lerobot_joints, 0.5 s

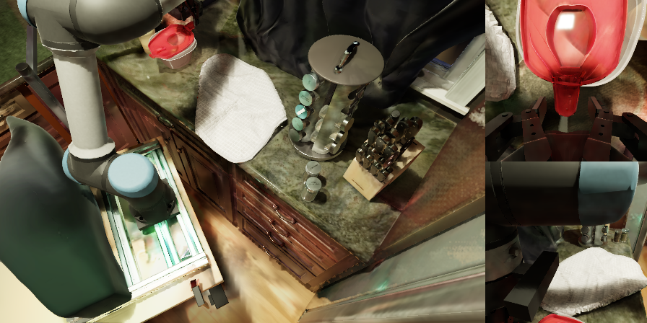R joints -135 -64 78 -104 -90 195, 373 567 131, 0 0 -100, -50 87 0, 52. Camera 115 -449 834, 21 44 -87, 90 -43 0
{"j1.pos": -134.7, "j2.pos": -64.3, "j3.pos": 78.0, "j4.pos": -103.8, "j5.pos": -90.0, "j6.pos": 195.3, "grip.pos": 61}

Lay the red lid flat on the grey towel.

{"j1.pos": -134.8, "j2.pos": -63.6, "j3.pos": 80.0, "j4.pos": -106.4, "j5.pos": -90.0, "j6.pos": 195.4, "grip.pos": 12}
